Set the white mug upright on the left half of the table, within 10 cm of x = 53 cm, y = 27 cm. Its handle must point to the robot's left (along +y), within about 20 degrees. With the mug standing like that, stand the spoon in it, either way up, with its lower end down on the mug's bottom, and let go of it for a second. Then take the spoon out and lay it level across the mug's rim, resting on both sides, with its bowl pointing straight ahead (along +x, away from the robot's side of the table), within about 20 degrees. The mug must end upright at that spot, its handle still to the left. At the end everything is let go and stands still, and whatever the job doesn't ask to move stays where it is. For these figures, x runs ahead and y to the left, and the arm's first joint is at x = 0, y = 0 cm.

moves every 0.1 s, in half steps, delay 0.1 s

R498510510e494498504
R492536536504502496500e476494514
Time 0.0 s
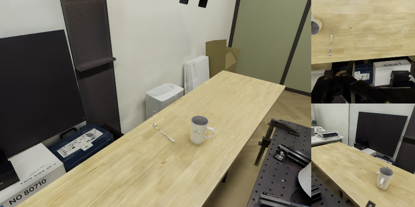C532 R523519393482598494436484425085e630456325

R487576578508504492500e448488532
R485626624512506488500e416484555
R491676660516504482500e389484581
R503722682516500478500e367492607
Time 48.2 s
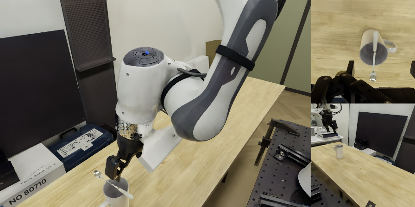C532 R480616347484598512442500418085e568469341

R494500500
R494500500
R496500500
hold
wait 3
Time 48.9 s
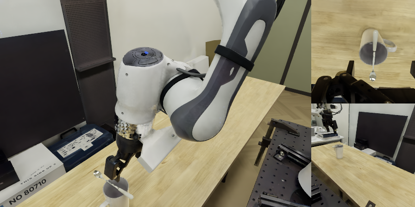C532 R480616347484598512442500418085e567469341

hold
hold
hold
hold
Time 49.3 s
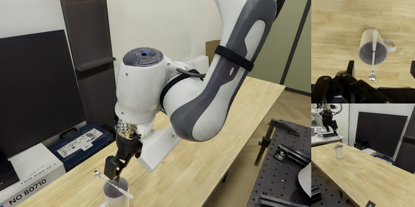C532 R480616347484598512442500418085e567469341

done
